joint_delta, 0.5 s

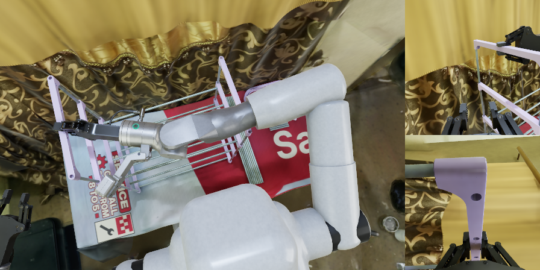R joints 106 9 -96 -104 18 26 -10, 355 305 646, 35 94 1, -1 -1 100, 13. L joints 70 27 -93 -121 -80 17 -61, 238 436 609, 90 -43 2, -42 -90 -4, 30. Camera 121 44 1231, 23 -6 -97, -25 -97 0

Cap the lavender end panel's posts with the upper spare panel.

R497501497502499494500518 L500500500500500500500501
